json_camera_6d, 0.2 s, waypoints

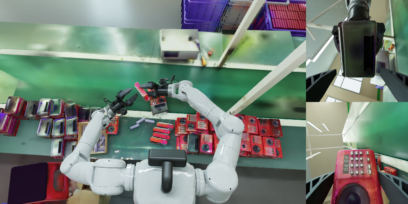R -60 -65 1161, -96 -3 28, 24 44 87, 72. L -115 -58 1173, 78 -63 4, 27 38 89, 89. Camera 1315, 1 -38 -93
{"right": {"position": [-0.060, -0.065, 1.161], "rotation": [0.151, -0.899, 0.410, 0.236, 0.436, 0.869], "gripper": 0.072}, "left": {"position": [-0.115, -0.058, 1.173], "rotation": [0.572, 0.679, -0.461, 0.266, 0.378, 0.887], "gripper": 0.089}}

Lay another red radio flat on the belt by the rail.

{"right": {"position": [-0.060, -0.066, 1.159], "rotation": [0.148, -0.903, 0.404, 0.232, 0.429, 0.873], "gripper": 0.032}, "left": {"position": [-0.116, -0.058, 1.174], "rotation": [0.570, 0.681, -0.460, 0.259, 0.382, 0.887], "gripper": 0.090}}
